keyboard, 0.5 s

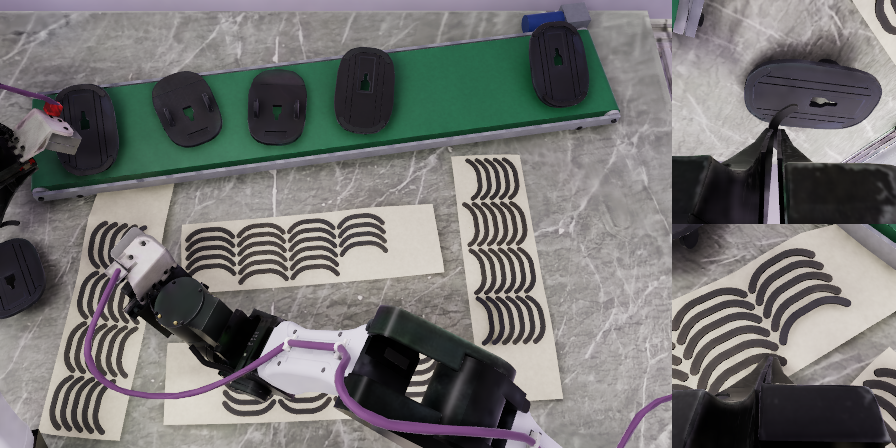R -233 843 272, -75 34 57, 59 -5 81, 0. L -417 791 335, 16 96 -24, 62 -29 -73, 4. Camera 863, 2 92 39, 100 -2 0

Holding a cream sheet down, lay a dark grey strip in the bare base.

R> a1 L> a10 f22 s1 k1 e2 l1 x4
